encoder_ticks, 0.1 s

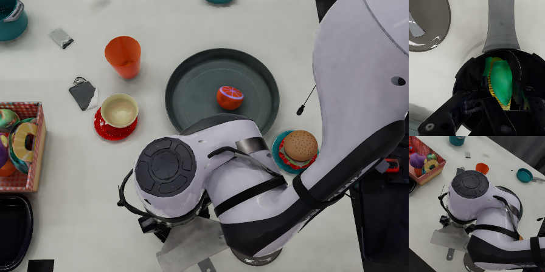R joints 20 34 4 -111 -5 145 88, 573 247 54, 1 -1 -100, 87 49 0, 35. Camera 516 377 831, 3 -36 -93, -100 -7 0
2274,2439,2088,787,1991,3702,3044,35

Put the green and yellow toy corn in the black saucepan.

2273,2437,2089,785,1992,3699,3042,0
